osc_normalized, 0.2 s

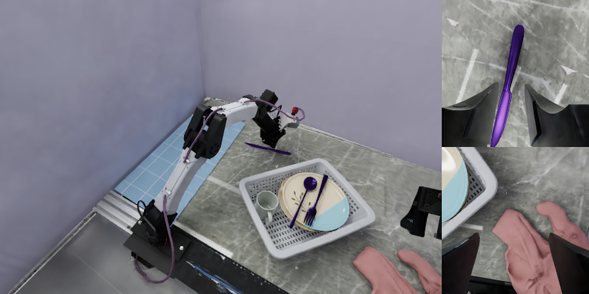R 267 -319 233, 65 11 -76, 18 -98 1, 86. L 540 104 63, 30 -60 -74, -93 -37 -8, 33. Camera -120 6 703, 60 33 -73, 48 -88 -1

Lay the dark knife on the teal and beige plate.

[0.000, 0.000, 0.000, 0.000, 0.000, 0.000, -1.00, 0.020, 0.023, -0.024, -0.002, 0.000, -0.029, 0.21]
